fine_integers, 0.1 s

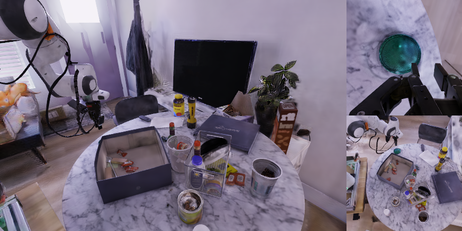R 485 447 101, -1 5 -100, -1 100 5, 29. Camera 140 -434 571, 67 59 -45, 65 -76 -4
48506,44739,10101,184,-31303,-804,2940

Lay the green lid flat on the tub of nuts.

48849,45296,9416,-86,-31396,40,2936
